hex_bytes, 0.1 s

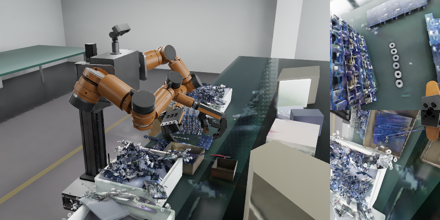R 241 669 1463, -24 97 0, -68 -17 72, 39, tips -95 -77 146, -95 -114 151, -72 -132 148, -38 -90 41, -19 -109 34. L 43 865 1839, 21 96 16, 23 11 -97, 52, tips -96 73 150, -104 125 150, -80 145 151, -36 90 43, -18 109 35. Camera 901, 0 34 94, 100 0 0

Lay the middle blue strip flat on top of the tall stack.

800800800800800800C018008008008008008008008008008008008008008008008177E377F800800800B7B8048147ED8377B77F08407A77F0800800800800800800
